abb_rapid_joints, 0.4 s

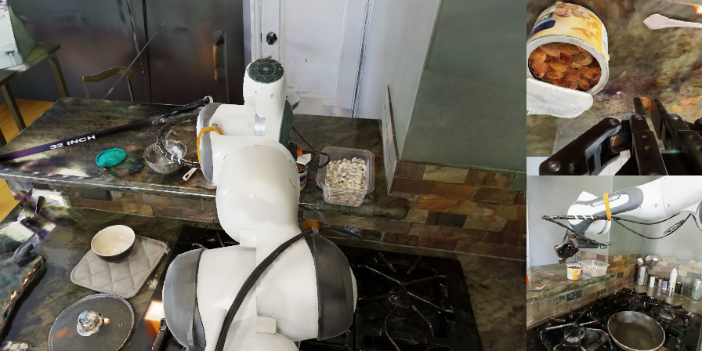R joints 15 33 -6 -72 5 135 -1, 828 159 275, 49 10 -87, -16 99 3, 13. Camera -46 -3 882, 78 14 -61, 18 -98 0
MoveAbsJ [15.4,32.6,-6.4,-72.3,5.3,135.0,-1.2], vmax, fine, tool0;
g_MoveTo 12.5;

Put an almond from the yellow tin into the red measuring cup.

MoveAbsJ [23.8,40.8,-8.2,-62.9,-0.5,139.7,9.2], vmax, fine, tool0;
g_MoveTo 0.0;
